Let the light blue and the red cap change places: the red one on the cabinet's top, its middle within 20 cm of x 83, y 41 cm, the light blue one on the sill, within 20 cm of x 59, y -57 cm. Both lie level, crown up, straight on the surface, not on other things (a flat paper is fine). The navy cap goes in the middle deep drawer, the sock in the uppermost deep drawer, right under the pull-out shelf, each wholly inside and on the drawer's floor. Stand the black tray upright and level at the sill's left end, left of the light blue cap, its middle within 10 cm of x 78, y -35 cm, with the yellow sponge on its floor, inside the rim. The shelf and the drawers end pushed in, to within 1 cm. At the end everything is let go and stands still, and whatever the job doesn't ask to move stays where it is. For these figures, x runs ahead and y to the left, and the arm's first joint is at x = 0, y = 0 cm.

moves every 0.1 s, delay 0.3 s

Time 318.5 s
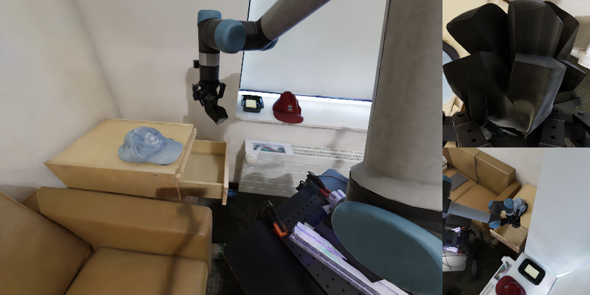C540 R490578406500600499595500532040

R495625498500515500490
R499643489500517500490
R500619488500514499490
R505629479500516499490
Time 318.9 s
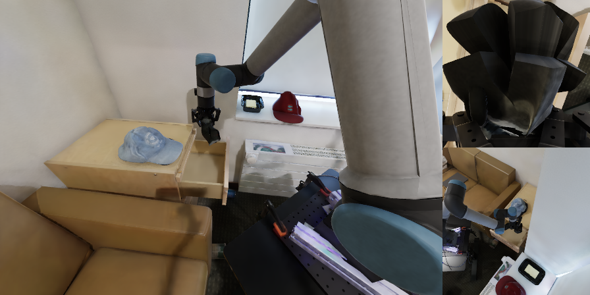C540 R486608410500600500598500520040

R509626473500516499490
R509598476500512500490
R511590474500511500490
R510569478500509500490
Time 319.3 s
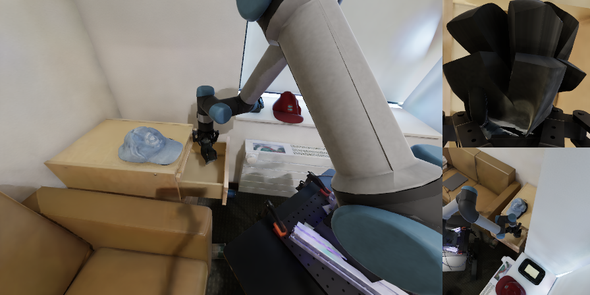C540 R486638408500600500600500507040

R507549483499506500490
R505532488499504500490
R503519492
R501511495
